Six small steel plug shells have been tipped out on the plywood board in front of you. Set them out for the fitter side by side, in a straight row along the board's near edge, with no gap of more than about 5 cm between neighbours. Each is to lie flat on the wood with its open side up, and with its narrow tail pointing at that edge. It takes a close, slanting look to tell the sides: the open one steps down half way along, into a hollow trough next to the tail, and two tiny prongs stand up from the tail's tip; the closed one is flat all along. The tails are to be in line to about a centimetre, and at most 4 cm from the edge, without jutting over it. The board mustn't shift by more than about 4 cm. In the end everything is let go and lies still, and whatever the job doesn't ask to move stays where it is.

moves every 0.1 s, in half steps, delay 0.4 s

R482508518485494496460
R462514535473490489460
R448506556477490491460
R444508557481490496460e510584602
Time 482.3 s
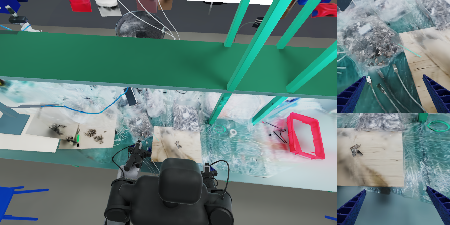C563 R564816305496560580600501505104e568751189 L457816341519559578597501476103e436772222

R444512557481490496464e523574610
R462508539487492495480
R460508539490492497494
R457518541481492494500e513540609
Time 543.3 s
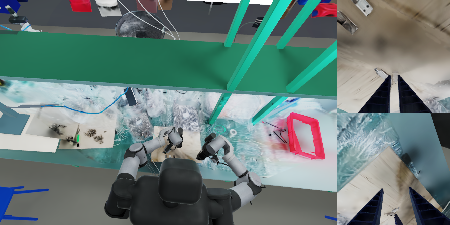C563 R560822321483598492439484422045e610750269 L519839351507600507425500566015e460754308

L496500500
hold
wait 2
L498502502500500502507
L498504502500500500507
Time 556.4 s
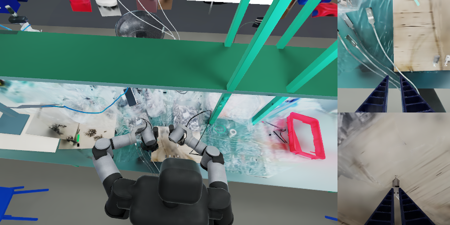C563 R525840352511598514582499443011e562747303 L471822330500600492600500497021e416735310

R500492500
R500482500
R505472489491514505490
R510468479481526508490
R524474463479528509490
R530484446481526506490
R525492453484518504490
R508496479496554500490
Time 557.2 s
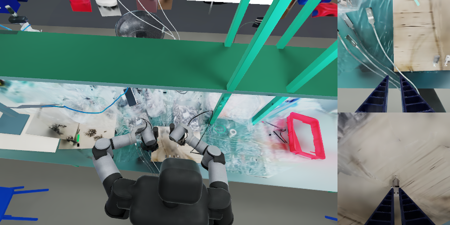C563 R525836350510599508579497439011e564747303 L471822330500600492600500497021e416735310

R500498498506596497490
R498500498507608495490
R498498498505606495490
R498498500505606495490
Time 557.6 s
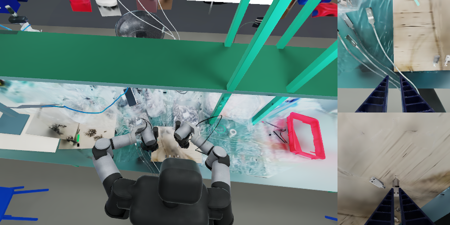C563 R530833341507600495564492423011e570747302 L471822330500600492600500497021e416735310

R498498500507608495490
R494500499507608495490
R494500497508606497490
R494498497506606497490
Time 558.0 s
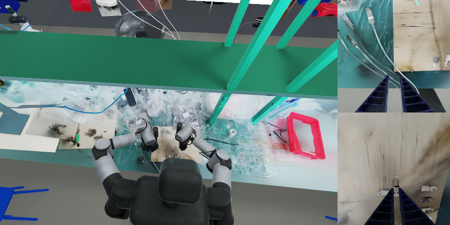C563 R531833341506600494490495401011e573751298 L471822330500600492600500497021e416735310

R494498497505606495490
R509500473494572497490
R524502445482536502490
R527502453486520504490
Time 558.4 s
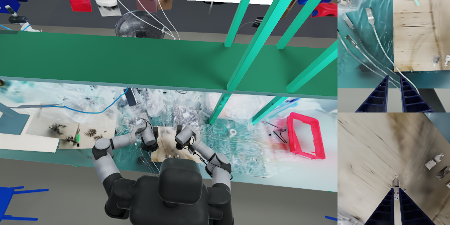C563 R531833341506600495420502440011e573756294 L471822330500600492600500497021e416735310

R519506457486516502490
R519508457484516502490e528492499
R522510461486516502490e532488502
R521506475492512499490
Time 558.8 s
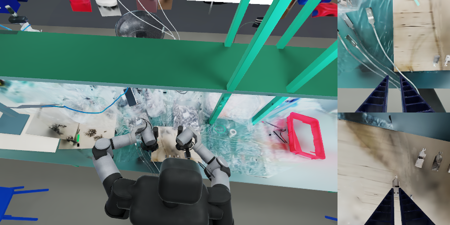C563 R534834335504599486402502481011e573760291 L471822330500600492600500497021e416735310

R508510481490512499490
R508512483486514498490
R505512487488514499490e500484516
R503508494492512499490e506482517
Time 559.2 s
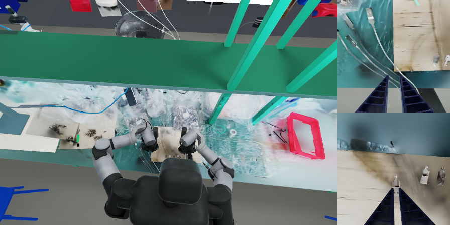C563 R538835327501597476400499492011e578759289 L471822330500600492600500497021e416735310

R510506497494508497490
R502508498
R498510500
R498510502
